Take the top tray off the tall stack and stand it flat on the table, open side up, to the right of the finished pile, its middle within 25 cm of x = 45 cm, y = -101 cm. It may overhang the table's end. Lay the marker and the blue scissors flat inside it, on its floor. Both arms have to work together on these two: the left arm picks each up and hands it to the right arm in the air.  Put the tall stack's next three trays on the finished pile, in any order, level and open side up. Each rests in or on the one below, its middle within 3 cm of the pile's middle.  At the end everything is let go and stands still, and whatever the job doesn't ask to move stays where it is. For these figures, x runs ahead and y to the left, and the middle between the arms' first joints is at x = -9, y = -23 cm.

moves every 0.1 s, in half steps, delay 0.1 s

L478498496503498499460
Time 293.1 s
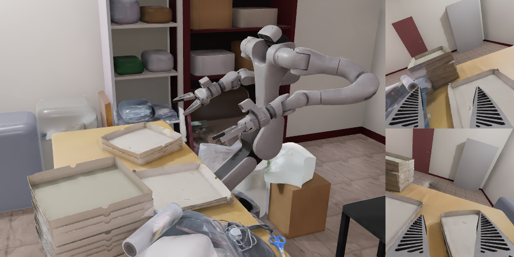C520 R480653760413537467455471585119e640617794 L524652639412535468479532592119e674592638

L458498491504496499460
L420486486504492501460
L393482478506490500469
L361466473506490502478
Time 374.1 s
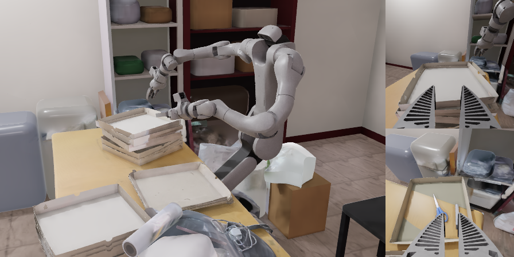C520 R429674883458579545573500568030e548602851 L458661754438531573577502564060e572629632

hold
hold
hold
hold
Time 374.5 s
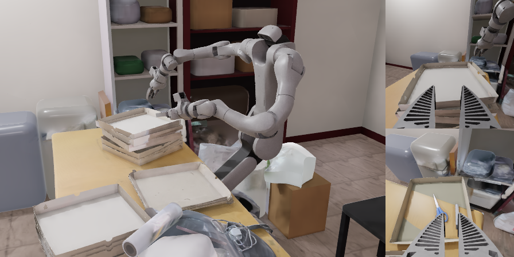C520 R429674883458579545573500568030e548602851 L459660754438531573577502564060e572629632

hold
hold
hold
hold
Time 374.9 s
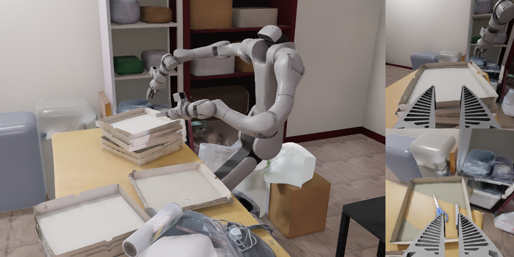C520 R429674883458579545573500568030e548602851 L459660754438531573577502564060e572629632

done
